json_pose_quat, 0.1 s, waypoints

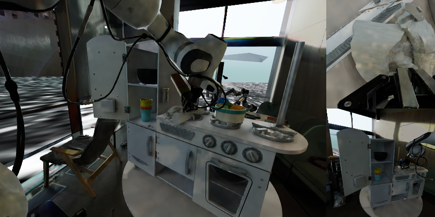R 628 -83 488, 30 39 -87, 60 63 49, 10. Camera 20 -301 660, 85 47 -24, 49 -87 3
{"arm": {"position": [0.628, -0.083, 0.488], "rotation": [0.070, 0.354, 0.900, 0.244], "gripper": 0.010}}

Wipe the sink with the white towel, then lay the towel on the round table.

{"arm": {"position": [0.621, -0.125, 0.509], "rotation": [0.092, 0.352, 0.900, 0.241], "gripper": 0.000}}
